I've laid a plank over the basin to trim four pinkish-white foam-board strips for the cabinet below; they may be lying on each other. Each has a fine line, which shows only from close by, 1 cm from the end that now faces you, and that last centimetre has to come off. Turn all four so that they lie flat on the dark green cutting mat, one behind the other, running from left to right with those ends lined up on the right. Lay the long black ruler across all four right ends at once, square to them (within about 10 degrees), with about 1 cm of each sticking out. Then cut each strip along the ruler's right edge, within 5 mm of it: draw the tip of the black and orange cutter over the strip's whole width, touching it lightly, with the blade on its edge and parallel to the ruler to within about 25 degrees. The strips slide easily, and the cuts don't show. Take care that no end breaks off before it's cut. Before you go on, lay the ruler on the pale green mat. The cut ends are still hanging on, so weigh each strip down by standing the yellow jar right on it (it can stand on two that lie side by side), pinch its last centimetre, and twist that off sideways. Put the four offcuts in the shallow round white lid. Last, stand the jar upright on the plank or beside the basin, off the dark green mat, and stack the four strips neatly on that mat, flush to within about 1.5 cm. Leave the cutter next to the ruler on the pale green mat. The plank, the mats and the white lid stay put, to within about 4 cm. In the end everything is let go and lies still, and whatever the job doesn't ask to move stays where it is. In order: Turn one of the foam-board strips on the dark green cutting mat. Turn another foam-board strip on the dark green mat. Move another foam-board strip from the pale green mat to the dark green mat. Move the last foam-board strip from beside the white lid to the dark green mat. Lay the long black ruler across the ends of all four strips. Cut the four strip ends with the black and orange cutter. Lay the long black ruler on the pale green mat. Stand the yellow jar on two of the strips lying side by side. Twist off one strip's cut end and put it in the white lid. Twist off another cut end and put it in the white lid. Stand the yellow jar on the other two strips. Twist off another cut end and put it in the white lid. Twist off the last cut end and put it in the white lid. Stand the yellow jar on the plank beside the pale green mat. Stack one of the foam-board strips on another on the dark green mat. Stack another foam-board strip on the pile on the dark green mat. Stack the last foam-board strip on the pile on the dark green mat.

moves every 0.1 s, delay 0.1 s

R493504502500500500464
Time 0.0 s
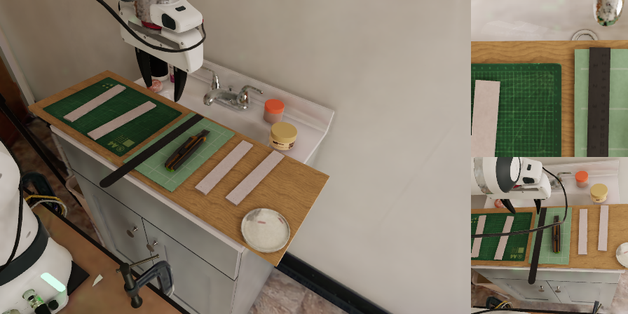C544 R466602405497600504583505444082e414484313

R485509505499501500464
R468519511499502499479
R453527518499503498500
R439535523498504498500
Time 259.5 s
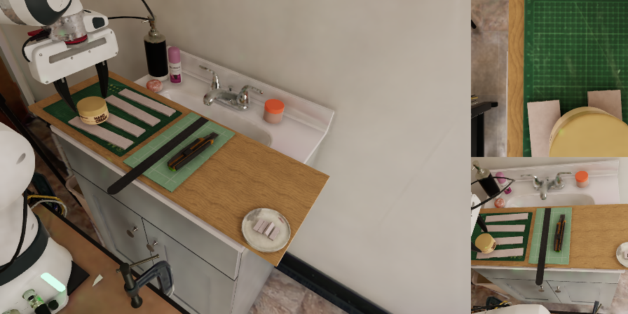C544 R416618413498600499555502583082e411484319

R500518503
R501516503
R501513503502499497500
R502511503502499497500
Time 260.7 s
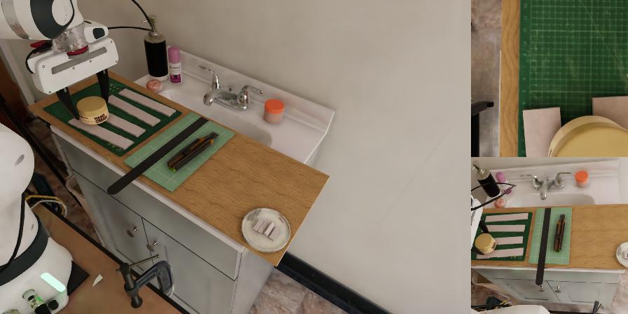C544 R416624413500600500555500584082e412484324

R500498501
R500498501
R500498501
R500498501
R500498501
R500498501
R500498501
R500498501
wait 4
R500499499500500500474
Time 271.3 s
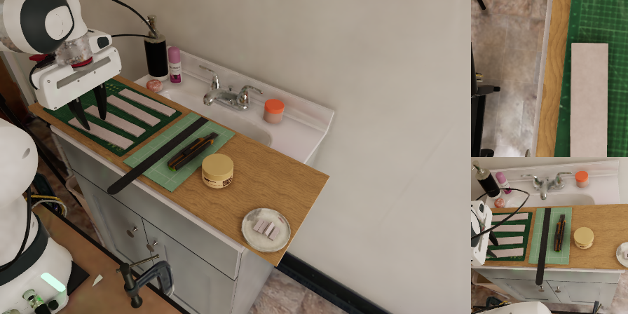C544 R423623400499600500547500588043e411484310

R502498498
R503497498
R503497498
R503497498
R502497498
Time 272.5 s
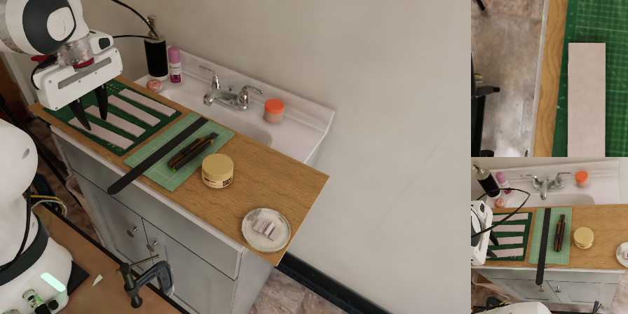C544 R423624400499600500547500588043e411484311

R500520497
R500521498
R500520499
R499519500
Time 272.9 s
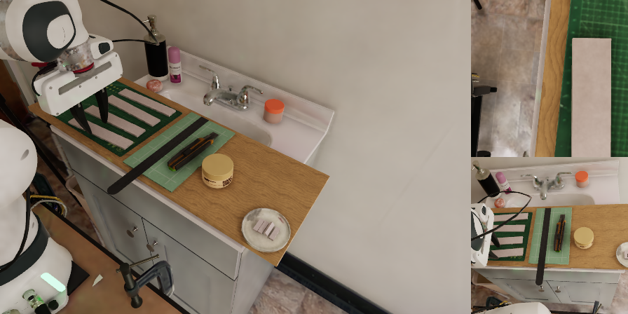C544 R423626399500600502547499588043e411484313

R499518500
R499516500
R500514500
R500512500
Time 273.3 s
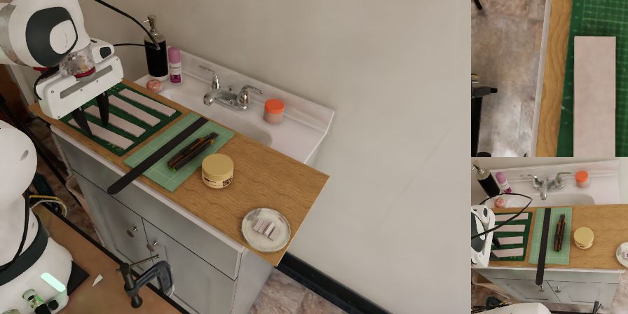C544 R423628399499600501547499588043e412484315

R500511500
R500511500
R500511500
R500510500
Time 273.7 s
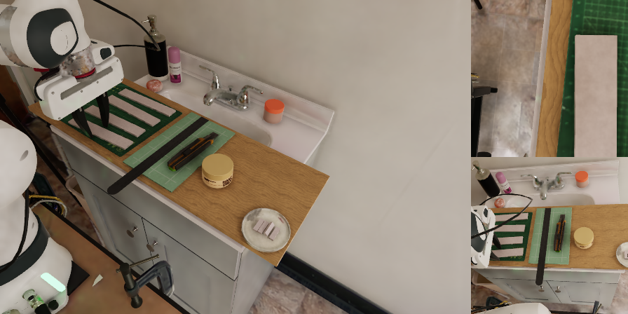C544 R423629399500600501547499588043e412484316

R500508501
R500504502
R500500503
R500498503
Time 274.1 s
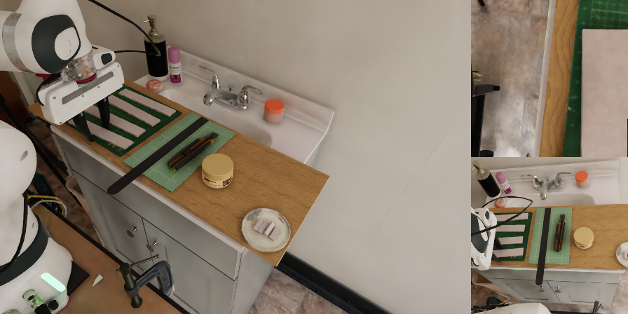C544 R423631398500600500547500588043e413484319

R500498503
R500499502
hold
hold
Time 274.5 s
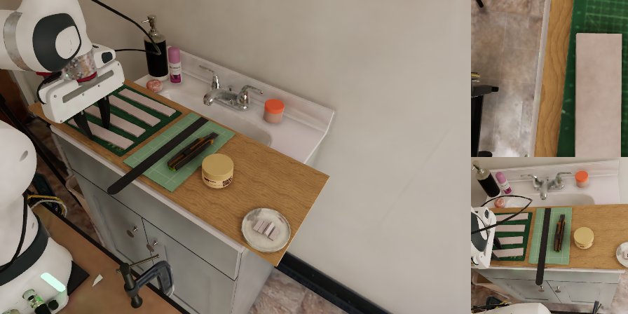C544 R423631400500600500547500588043e413484320

R500499498
R500499498
R500499498
R500499498
R500499498500500499479
R500499498500500499479
R500499498500500500491
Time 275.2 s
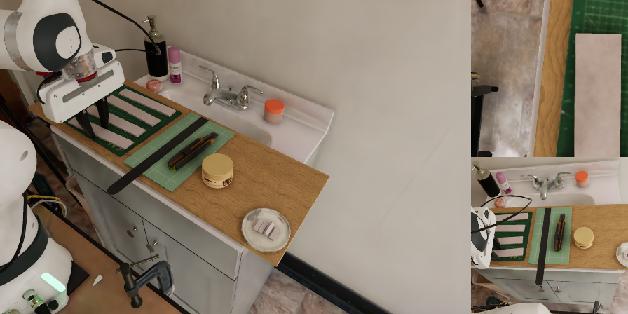C544 R423631400500600500547500588029e413484320

R500499498500500500494
R500499498500500500494
R500499498500500500494
R500499498500500500504
R500499498
R500491498
R500483498
R505476510
R509471525501501500500
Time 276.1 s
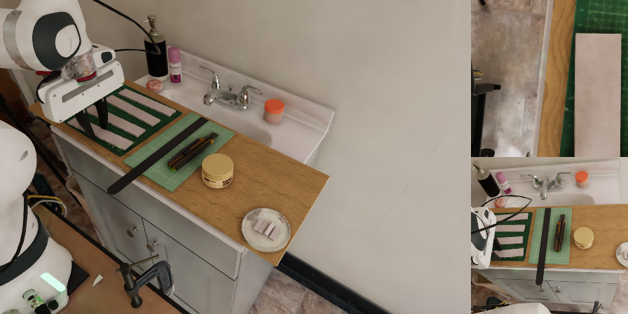C544 R423630399500600498547501588029e413484319

R512476535502502500490
R515484539502503501490
R514497533501502501504
R511508527
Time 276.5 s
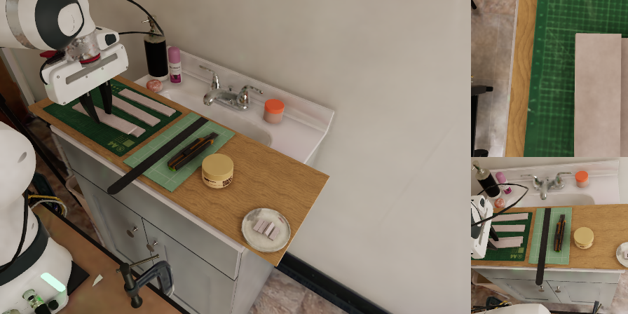C544 R427622407501600501549498587029e413484318

R507517519
R504520514498501501490
R502519513
R502516512501500501504
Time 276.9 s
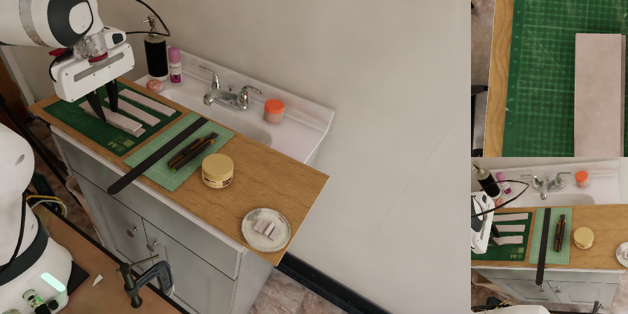C544 R428626409501600499550501587029e415484323

R501513512
R502510511
R502508511502500500490
R502507510
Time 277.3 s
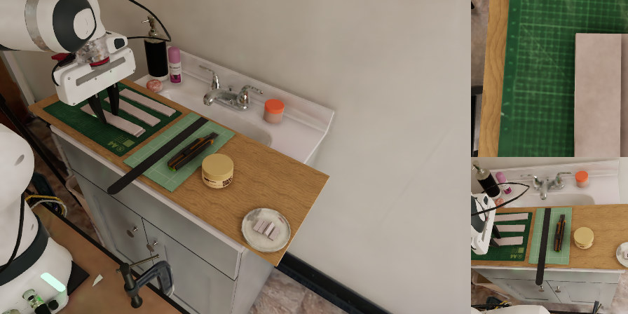C544 R428628410500600499549501587029e416484325

R502506510501500500504
R502506510
R502506510
R501505509501500501490
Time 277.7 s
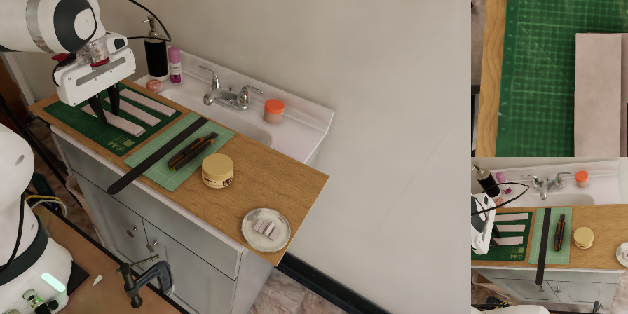C544 R428628410501600499549500587029e416484326

R501504507
R501503504500500501504
hold
hold
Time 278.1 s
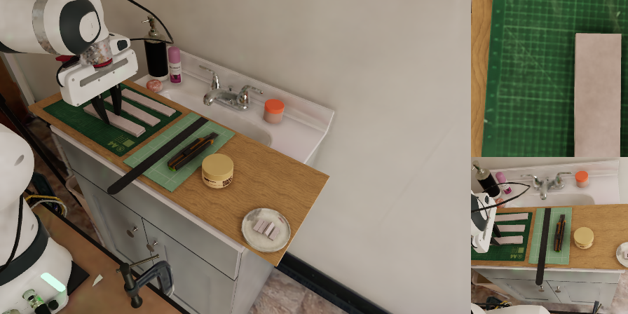C544 R428630412500600499550501587029e417485329

R500498499501499500490
R499497498
R499498498501499500504
R499498497
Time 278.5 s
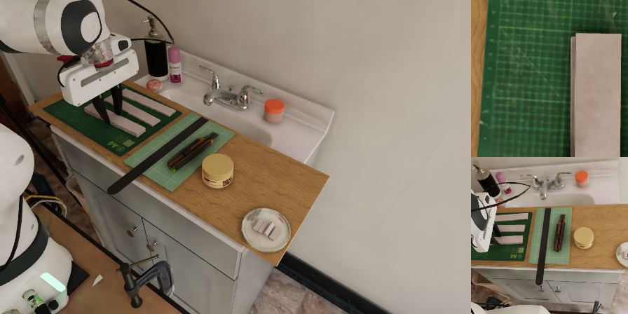C544 R428630413500600500550500587029e418485330

R499498497500499500490
R499498497
R499498497500499500504
R499498497500500500514
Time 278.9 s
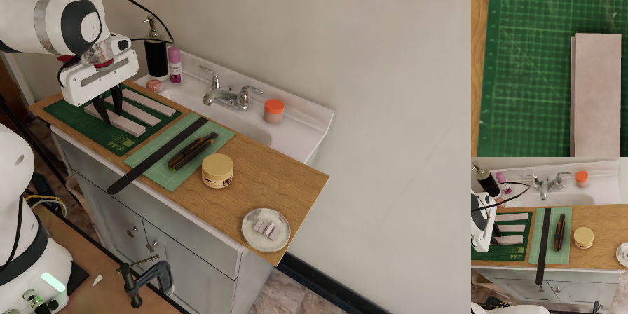C544 R428630413500600500549500587029e418485330

R499498497500500500513
R499498497500500500508
R499498497
R500497498
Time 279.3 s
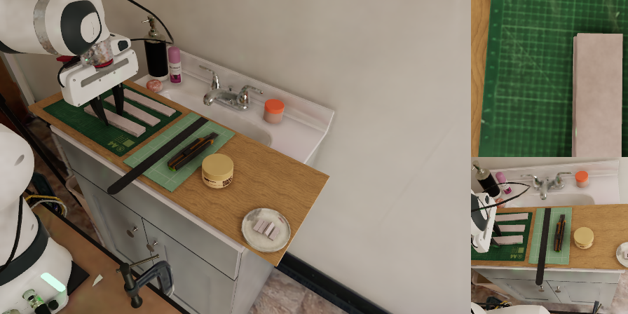C544 R428630412500600500549500587042e417485330

R500497499
R500490500
R500483500
R510478514
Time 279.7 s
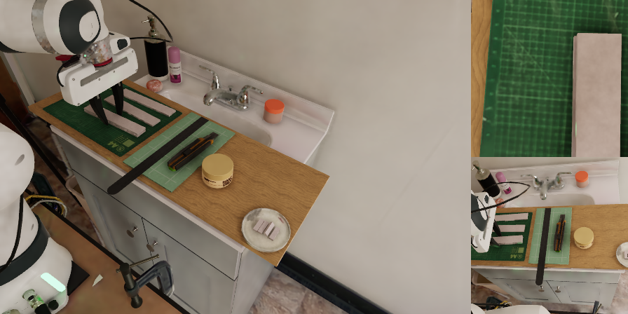C544 R429628413500600500549499587042e417485328

R520476527
R531483546
R540493559
R538504556498502502500
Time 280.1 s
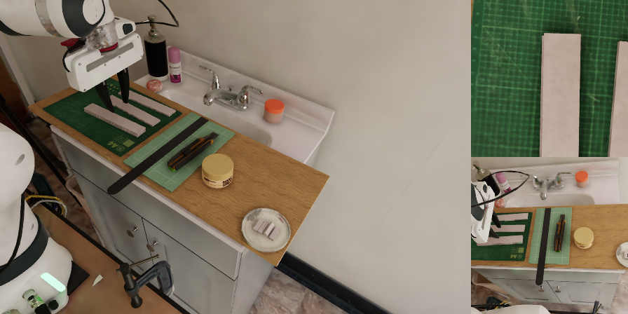C544 R434620419501600503549497587042e417485326

R535515550496502502500
R526521538495501501500
R520521529495500501500
R514517522496500500500
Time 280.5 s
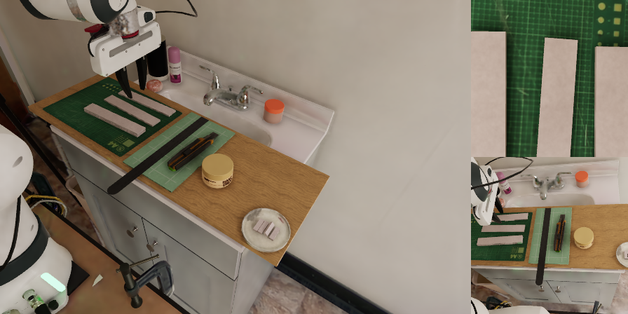C544 R442620431500600503550498586042e421486335

R512513517496500500500
R510511512497500500500
R509510509497500500500
R509511507497500500500
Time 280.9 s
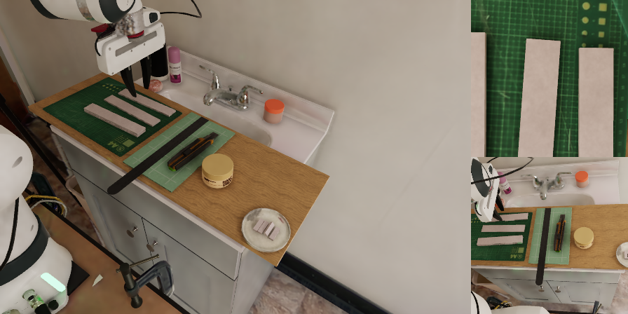C544 R443620434500600503550498586042e423488338

R508511507497500500500
R508511507497500500500
R507511507497500500500
R504510506
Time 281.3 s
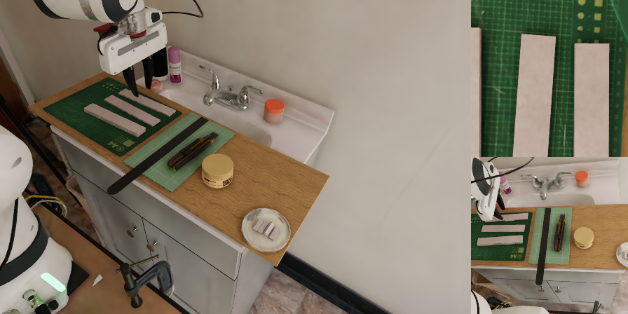C544 R445621435500600501550499586042e424488340

R500508504
R497504502
R497500500
R498497498
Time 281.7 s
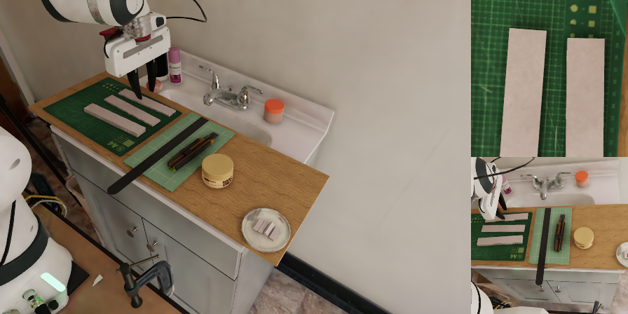C544 R445624436499600500550501587042e426490344

R499496497
R500496497
R500496497
R500496497
R500496497
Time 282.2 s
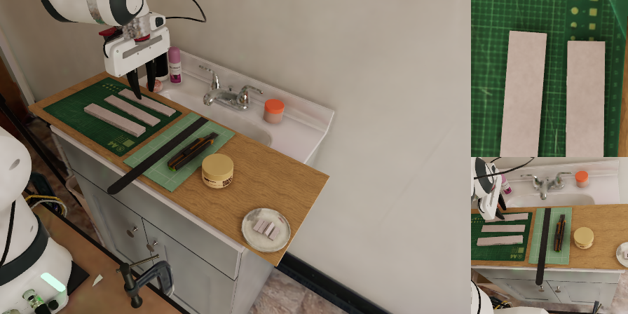C544 R445624436499600500550501587042e426490344

R499496497
R499497497
R499498497
R499500496
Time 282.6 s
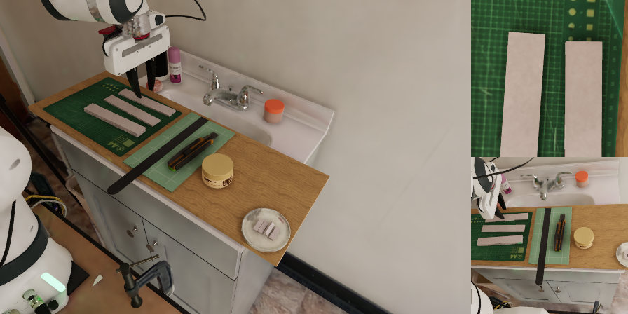C544 R445623436500600500550500586042e425489343

R499501497
R499502497
hold
hold
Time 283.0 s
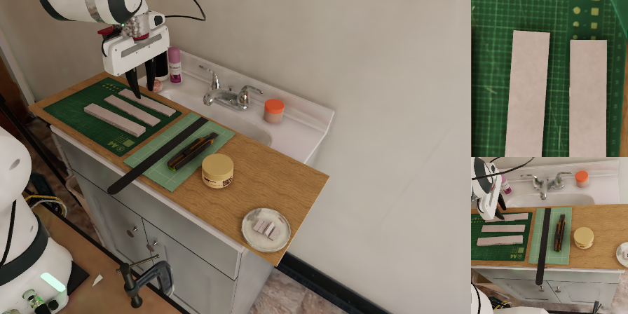C544 R445623435500600499550501586042e425489342

hold
R500500502
R500500502
R500500502
R500500502
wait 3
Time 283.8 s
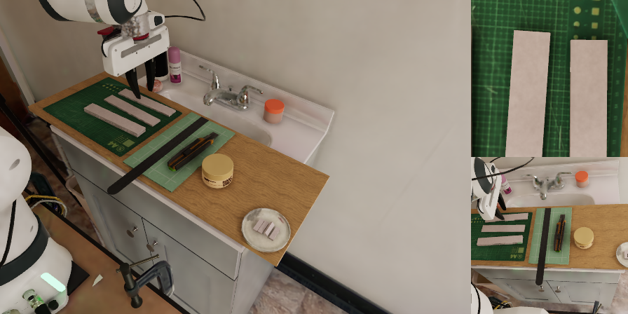C544 R445623435500600500550500586042e425489342

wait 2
R500506500
R500512500
R500516500
R500520501
R500520503
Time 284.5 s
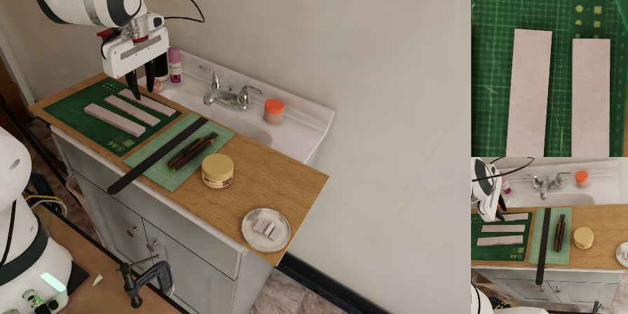C544 R445624435500600501550499586042e425489343

R501521504
R501519505
R502517505
R502515504
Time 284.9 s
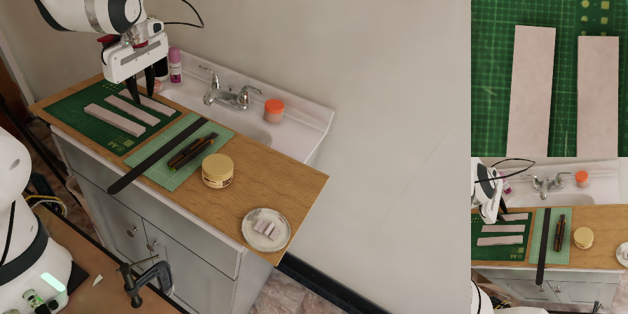C544 R444628434500600501550499586042e426490344

R502513504
R503512504
R503510504
R503510504
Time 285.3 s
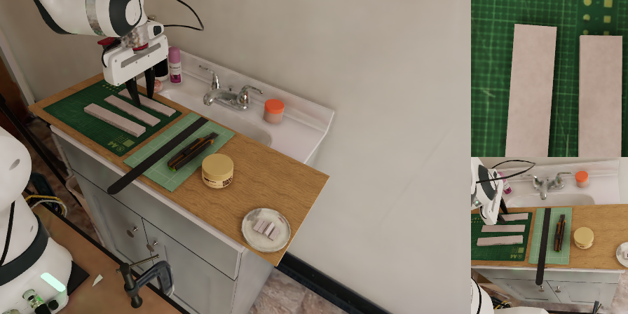C544 R444629435500600501550499586042e426490345

R503509504
R503509504
R503508504
R503506505
R503503505
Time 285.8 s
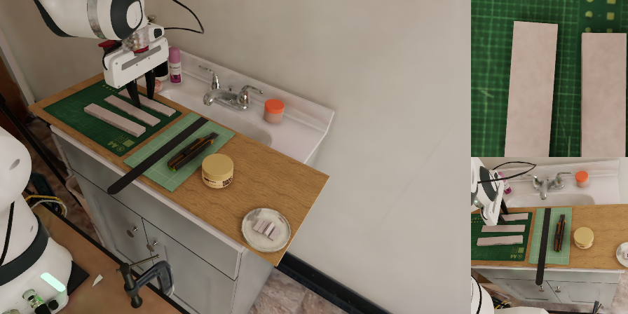C544 R444630435500600500550500586042e427491347

R502503504
R501503503
R500502501
hold
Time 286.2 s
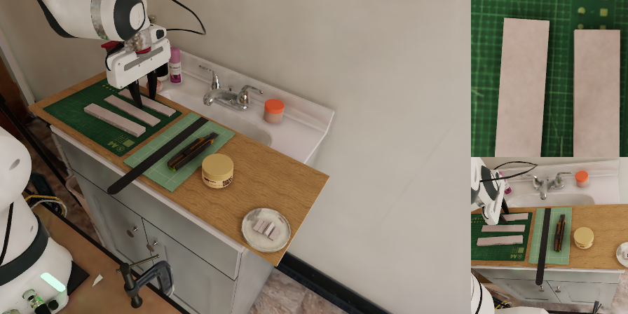C544 R445632436500600500551500586043e428492348

R499498500
R499498500
R499498500
R499498500
R499498500
R499498500
R499498500
R499498500
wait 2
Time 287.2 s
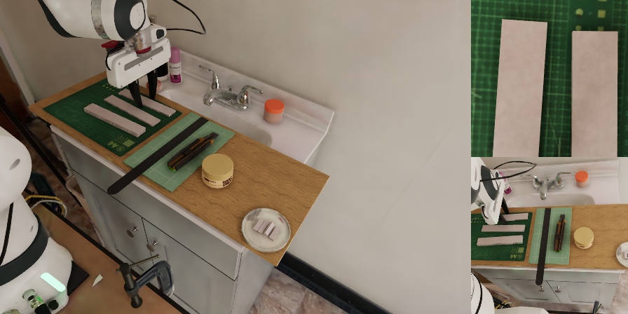C544 R445631436500600500550500586043e428492348

hold
hold
R500499498500500500480
R500499498500500500480
R500499498500500500490
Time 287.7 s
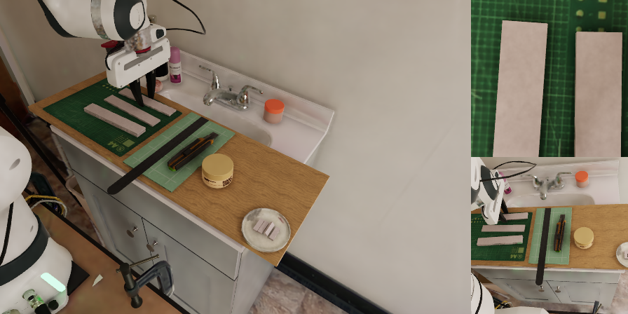C544 R445631436500600500550500586029e428492348

R500499498500500500494
R500499498500500500494
R500499498500500500494
R500499499500499500504
hold
R499491499
R499482498
R490473485
R480467471
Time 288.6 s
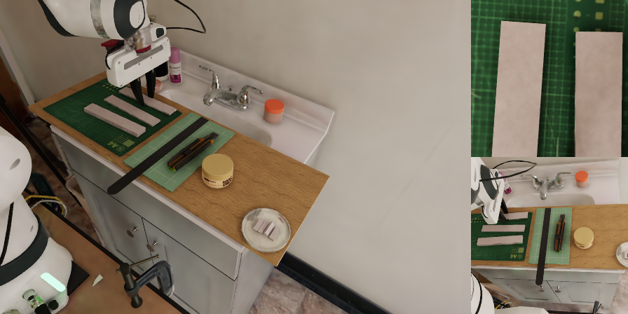C544 R445629436500600500550499586029e426490345

R466473453
R455481440
R456488439
R461492445
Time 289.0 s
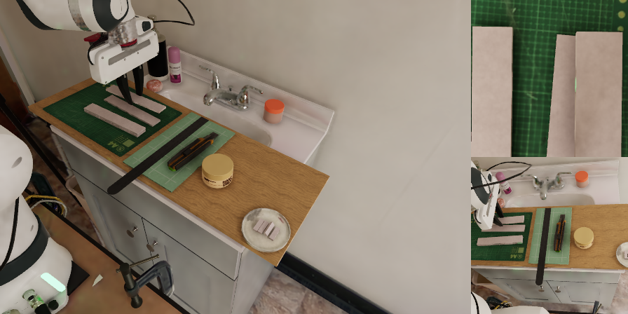C544 R438624426501600499549500587029e422487336

R472497459
R479501471502502501500
R486506483502503501500
R490510491502503501500
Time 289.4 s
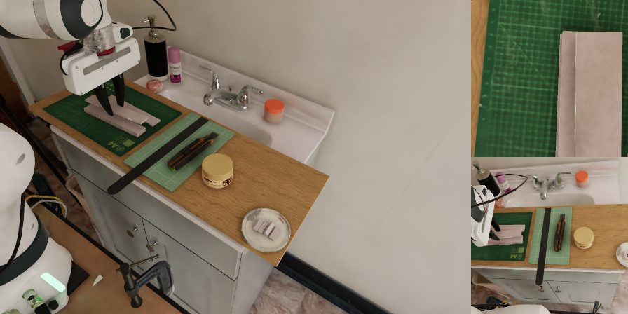C544 R430624413501600498547501588029e416484326

R493510497502503502500
R494509500501503502500
R494508502501502502500
R495508503501502502500
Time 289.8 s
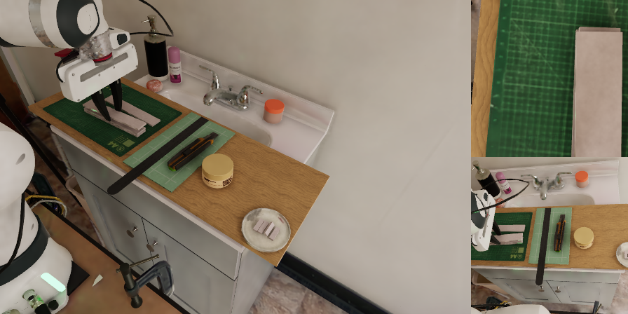C544 R430626411501600499548500588029e416484325

R495508503
R495507503
R495507503
R495506503
